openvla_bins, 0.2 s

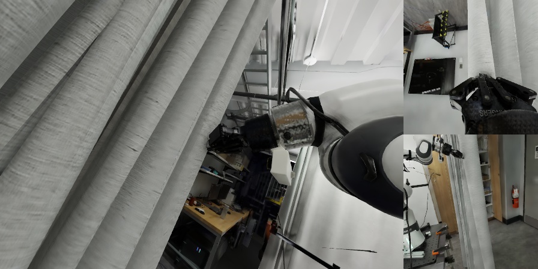R 5 33 364, -86 26 44, -51 -39 -77, 6. Camera 495, 42 -89 19

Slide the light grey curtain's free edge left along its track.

128 128 128 128 128 128 0
